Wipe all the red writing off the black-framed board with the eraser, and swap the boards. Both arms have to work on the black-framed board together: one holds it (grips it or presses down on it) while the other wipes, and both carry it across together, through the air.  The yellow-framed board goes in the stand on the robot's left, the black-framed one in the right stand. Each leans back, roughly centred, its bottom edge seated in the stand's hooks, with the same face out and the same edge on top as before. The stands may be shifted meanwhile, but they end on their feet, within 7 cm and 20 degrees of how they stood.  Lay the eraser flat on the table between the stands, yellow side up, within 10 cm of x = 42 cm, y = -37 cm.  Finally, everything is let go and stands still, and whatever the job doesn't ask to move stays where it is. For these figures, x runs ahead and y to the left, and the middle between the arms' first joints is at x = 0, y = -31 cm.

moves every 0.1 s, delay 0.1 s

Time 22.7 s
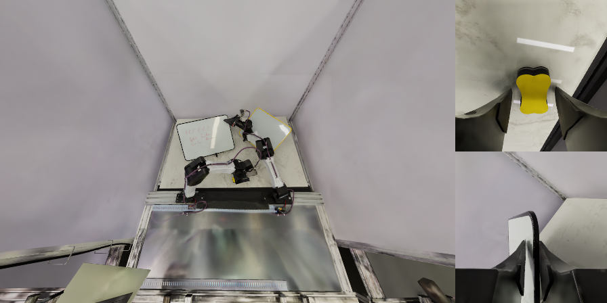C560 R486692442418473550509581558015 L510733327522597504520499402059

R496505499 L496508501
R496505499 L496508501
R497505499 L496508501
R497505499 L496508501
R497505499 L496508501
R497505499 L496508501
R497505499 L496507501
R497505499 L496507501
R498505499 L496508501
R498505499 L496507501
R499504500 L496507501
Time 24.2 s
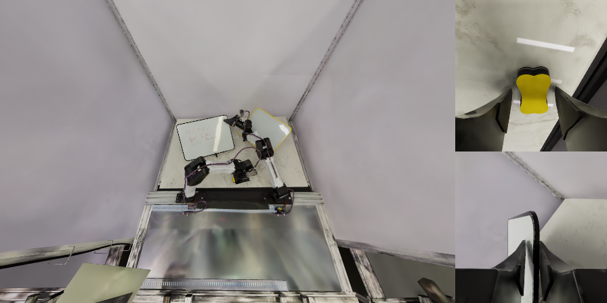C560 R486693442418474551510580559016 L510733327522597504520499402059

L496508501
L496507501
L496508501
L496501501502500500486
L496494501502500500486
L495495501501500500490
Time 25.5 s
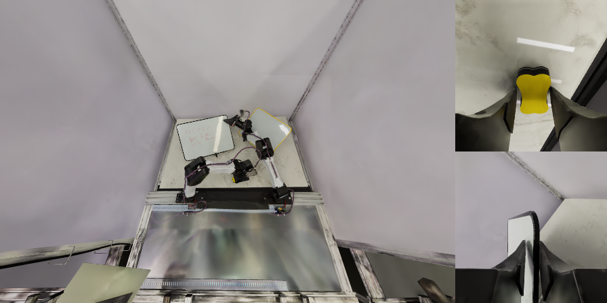C560 R486693442418474551510580559016 L510733327522597504520499402045

L497496500
L497499500
L497502499
L497504499
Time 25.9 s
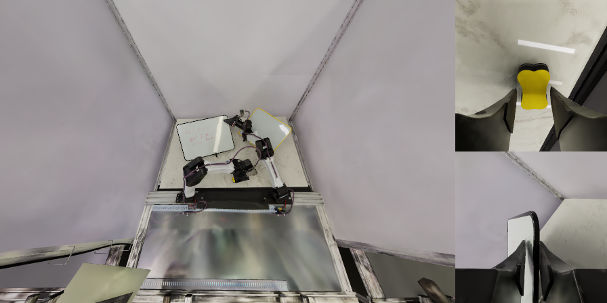C560 R486693442418474551511580559016 L510731327524597504519500402045

L498503499
L499502500
hold
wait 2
L500502500500500501460
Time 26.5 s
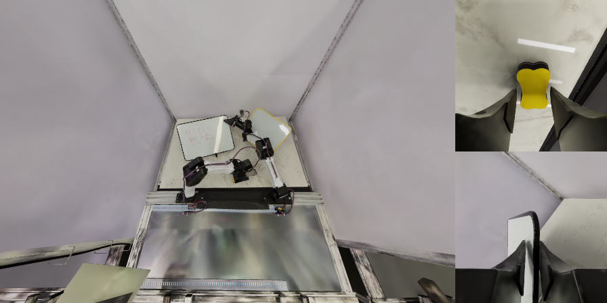C560 R486694442418474551511580558016 L509732327523597504519500402045

L500501500500500501460
L500501500500500501469
L500501500500500500474
L501501500500500500474
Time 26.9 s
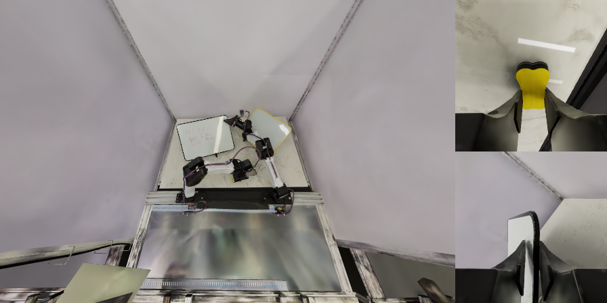C560 R486694442418474551511580558016 L509732327523597504519500402028

L501501500500500500474
L501488500
L501475500
L493458507501496499490
L489443514503493496490
L480446522506488494490
L472454529507484493490
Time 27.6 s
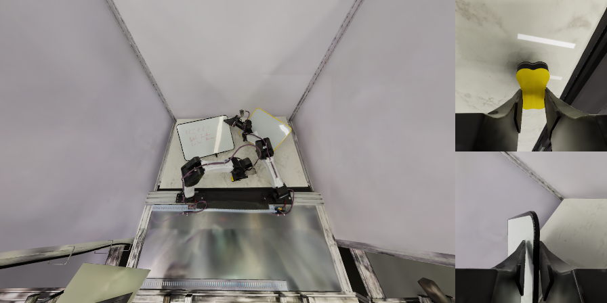C560 R486694442418474551511580559016 L506722328522597506522501402028

L469468530507483494490
L464481529506481496490
L462488526505481497490
L466489525505481497490
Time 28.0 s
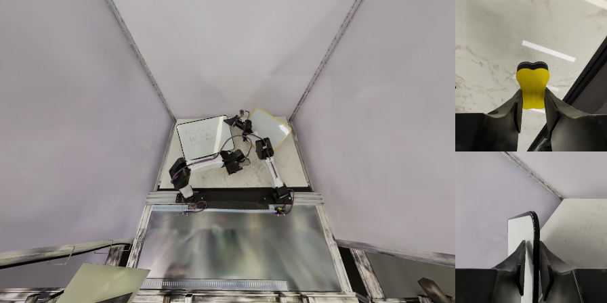C560 R486694442418474551511580559016 L496714338525596516537506407028

L468485527506481495490
L469483528507480494490
L471485526507482495490
L471484528508481494490
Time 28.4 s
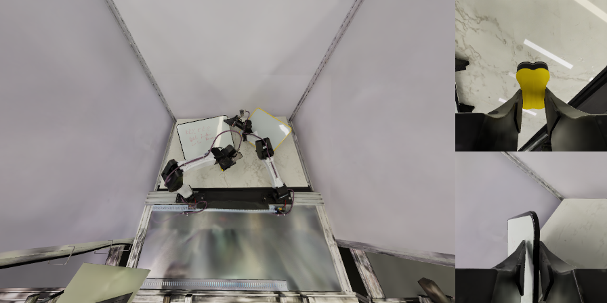C560 R486694442418474551511580559016 L486711344524594524551509414028

L471484529509481494490
L473486527508481494490
L472484529509481494490
L472484530509480494490
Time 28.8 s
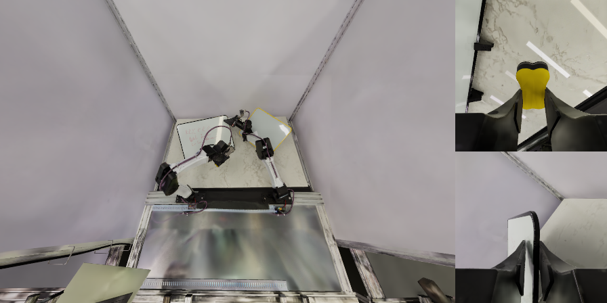C560 R486694442418474551511580559016 L476707352521592533564513424028

L473485529509482495490
L471485530509481495490
L470484530510481495490
L472485529509481494490
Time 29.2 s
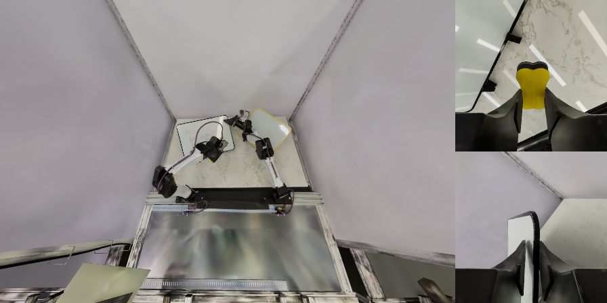C560 R486694442418474551511580559016 L467703359517589542576515437028

L470484530510481494490
L469484530510481494490
L471484530511482495490
L469482531511481495490
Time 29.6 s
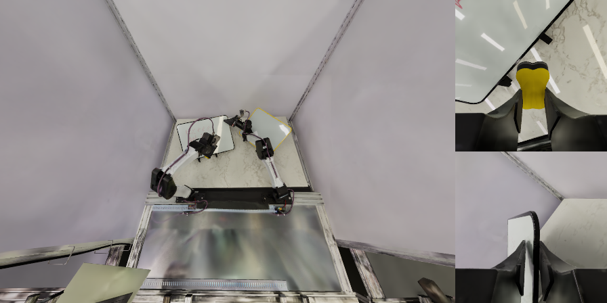C560 R486694442418474551511580559016 L456701366511587549586516452028

L468481532512481495490
L469480532512481494490
L467477535513481494490
L467475536514481494490
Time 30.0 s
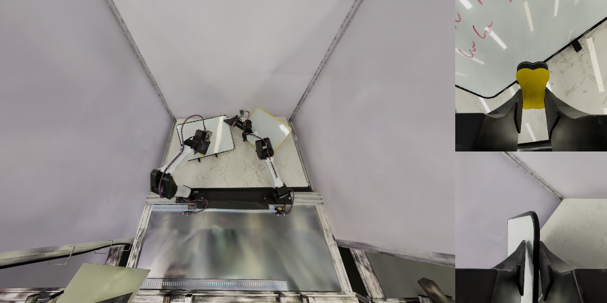C560 R486694442418474551511580559016 L445700373503584553593517468028

L467473538514482494490
L467471540515482494490
L466471542515482495490
L466475542515482495490
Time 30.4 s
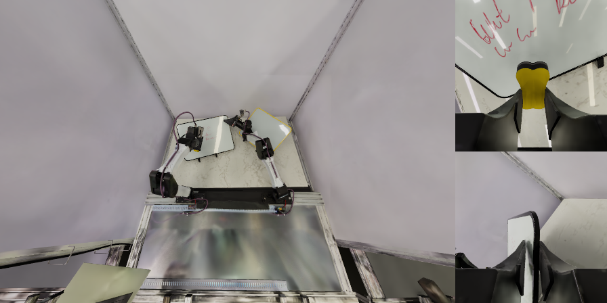C560 R486694442418474551511580559016 L432695380495580559598516487028

L464476541515482495490
L462475541515482495490
L463474540515482495490
L465473540515483495490
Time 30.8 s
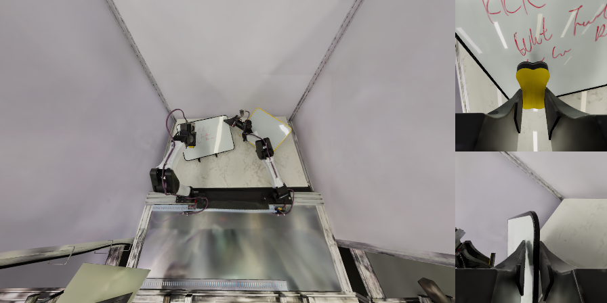C560 R486694442418474551511580559016 L421693388486577562599514504028

L470475537515485495490
L473477534514487496490
L477478530513489496490
L483479527512491497490
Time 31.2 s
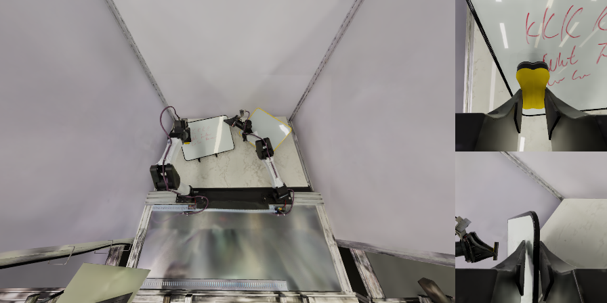C560 R486694442418474551511580559016 L413691393481574564598512515028

L485479525512492497490
L487479523512493497490
L487480523511493497490
L488480522511494498490
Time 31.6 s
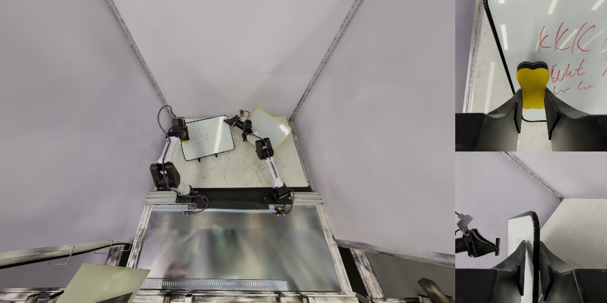C560 R486694442418474551511580559016 L409690396478573565597510522028

L489480523511494498490
L489481522511494498490
L488481521510494498490
L490481520510495498490
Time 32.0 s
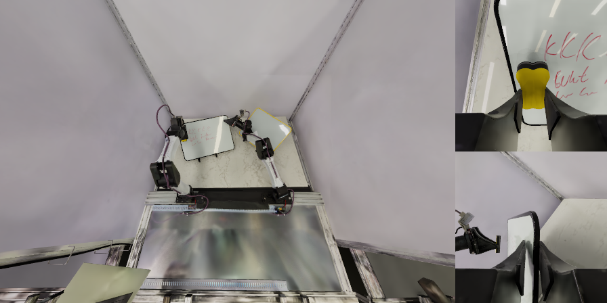C560 R486694442418474551511580559016 L407690397477572566597509524028

L493482518510496498490
L495483516509496499490
L496483516509497499490
L496483516509497499490
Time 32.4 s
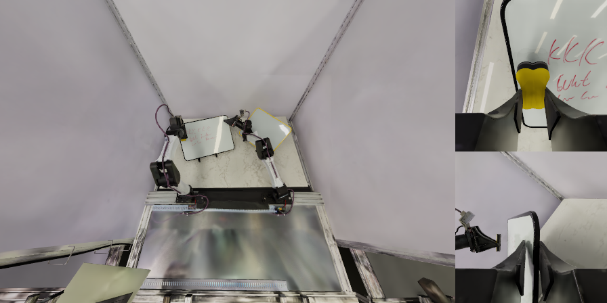C560 R486694442418474551511580559016 L406689398476571566596508526028

L496483516509497499490
L496484514508497499490
L497489510506498499490
L498495505503499500490
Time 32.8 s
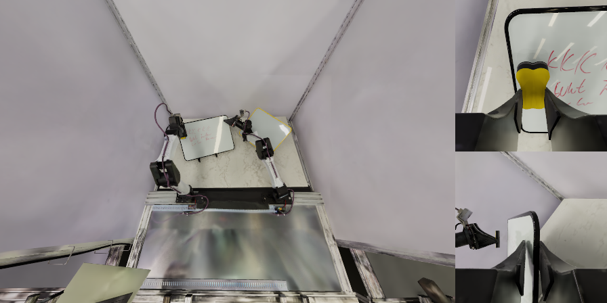C560 R486694442418474551511580559016 L406686401476567570596506528028

hold
hold
L500502499
L500502498
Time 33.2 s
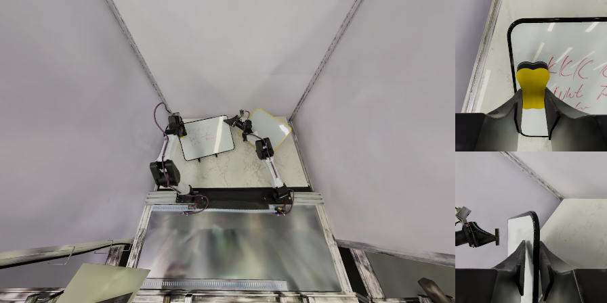C560 R486694442418474551511580559016 L405685403475566571596505529028

L500502498
L500502498
L500502498
L500502498
L500502499
L500502499
L500502499
L500501499
L500502499
L500502499
L500502499
L500501499
L496511505
L492520512
L490526517
L490528519
L494526517
L496521517501503499490
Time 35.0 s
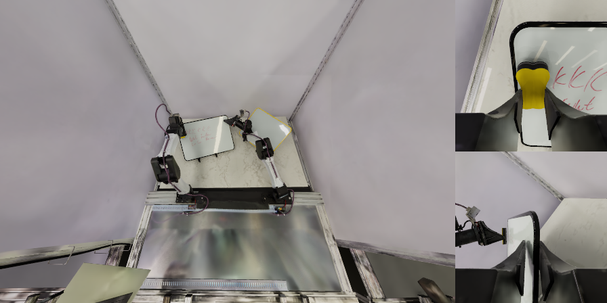C560 R486694442418474551511580559016 L402692407474567569595506531028

L498514514502503499490
R500499502 L500511510502503499490
R500499503 L509510509501503499490
R500499504 L517510509500503499490
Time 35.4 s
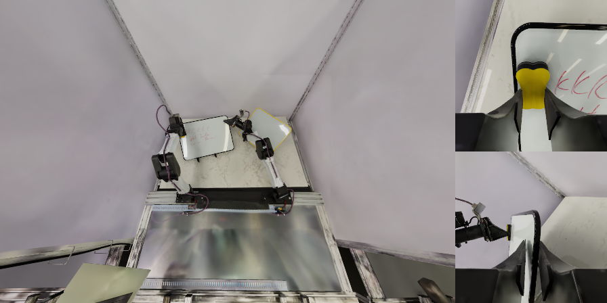C560 R485694441417474549510579560015 L400694409473566570595506531028

R500499504 L531511512
R501499504 L542512515
R500499504 L554513517500503498490
R501499504 L557513518500502496490
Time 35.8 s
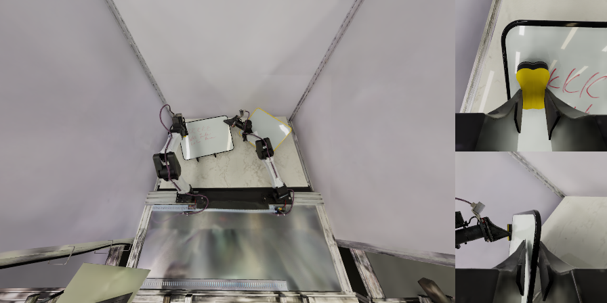C560 R485694441417474549510579560015 L407695412472565571595509529028

R500498503 L556512517500501496490
R501497503 L555513517499500495490
R500497502 L556514515499500495490
R500496501 L556515513498500495490
